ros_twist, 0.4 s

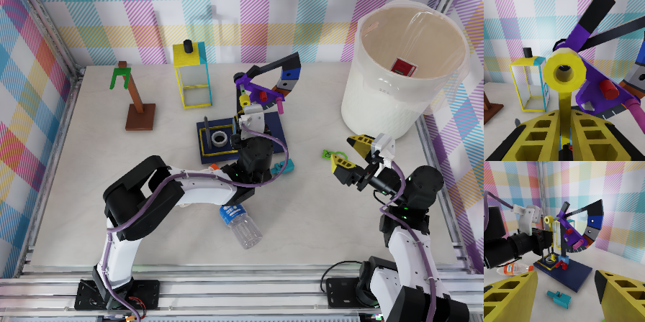R 268 -232 243, 69 72 3, 72 -69 -1, 58. L 403 -11 202, 99 16 -2, 16 -99 0, 10. Camera -166 -6 948, 50 1 -87, -1 -100 -1

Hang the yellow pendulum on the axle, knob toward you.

right_twist: {linear: {x: 0.000, y: 0.000, z: 0.000}, angular: {x: 0.00, y: 0.00, z: 0.00}}
right_gripper: {position: 0.059}
left_twist: {linear: {x: 0.020, y: 0.005, z: -0.005}, angular: {x: 0.02, y: -0.05, z: 0.00}}
left_gripper: {position: 0.000}
